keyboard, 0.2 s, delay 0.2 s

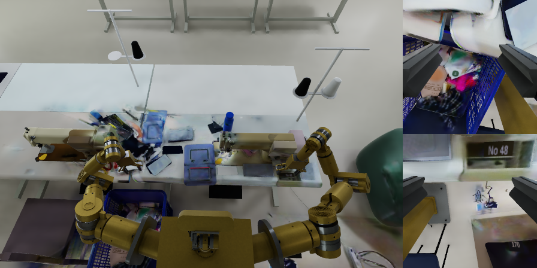R 473 1259 466, -1 100 0, 100 1 -7, 91. L -431 1273 498, 1 100 1, 97 -1 25, 67. Camera 1381, -2 86 51, 100 2 0

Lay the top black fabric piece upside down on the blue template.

L> d28 f28 w14 q9 x35
